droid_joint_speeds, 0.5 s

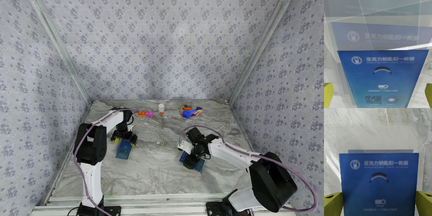R joints 28 86 49 -42 -6 -28, 241 -157 39, 12 18 -98, 83 -55 0, 75. L joints -13 122 93 -71 1 0, 350 228 31, -19 4 -98, -20 -98 0, 92. Camera -76 25 811, 68 -3 -73, -3 -100 1

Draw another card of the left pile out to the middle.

[0.00, 0.00, -0.02, 0.03, 0.00, 0.00, 0.31, 0.00, 0.00, -0.01, 0.01, 0.00, 0.00, 0.00]
